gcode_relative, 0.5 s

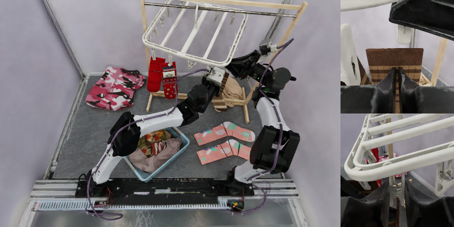R 392 -248 417, 53 82 23, 84 -54 -2, 18. L 386 -232 341, 81 -54 23, -55 -83 -1, 2. Camera -193 1 891, 57 -2 -82, -1 -100 2

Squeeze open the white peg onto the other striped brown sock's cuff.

T1 G91 G1 X0.0 Y0.0 Z0.0 A0.0 B0.0 C0.0 S0.0
T2 G91 G1 X0.4 Y0.6 Z1.1 A0.0 B0.0 C0.0 S0.0
